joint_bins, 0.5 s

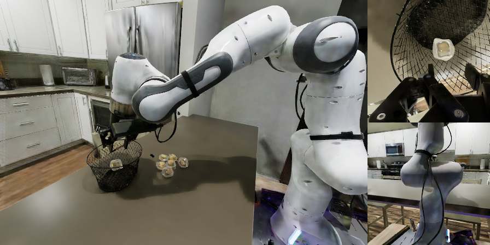R joints 18 14 2 -108 -16 138 54, 657 206 109, 34 -7 -94, 39 92 7, 51. Camera 223 559 408, 40 -85 -34, -89 -44 7

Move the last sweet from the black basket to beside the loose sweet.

129 132 127 125 122 136 137 143
